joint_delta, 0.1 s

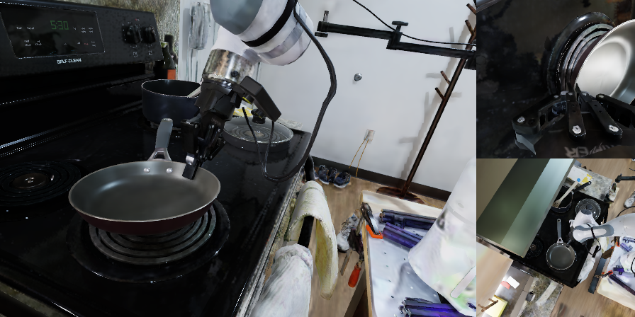R joints -37 6 42 -138 45 140 -20, 501 122 45, 7 51 -86, 16 84 51, 5. Camera 300 523 300, 25 -86 -44, -94 -33 12

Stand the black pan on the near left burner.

R497494505492525505471537
